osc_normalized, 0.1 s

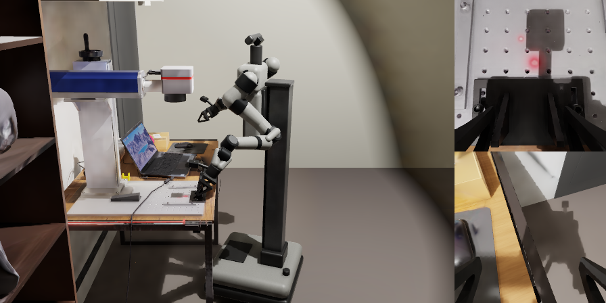R 438 -271 142, 78 0 -63, 0 -100 0, 89. L 137 503 50, 53 21 -82, 33 -94 -3, 65. Base. Camera -525 2032 838, 31 -89 -34, -94 -33 0

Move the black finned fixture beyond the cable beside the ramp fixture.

[0.000, 0.000, 0.000, 0.000, 0.000, 0.000, -0.98, -0.008, -0.003, -0.006, 0.001, 0.006, -0.001, -0.47, 0.000, 0.000, 0.000]
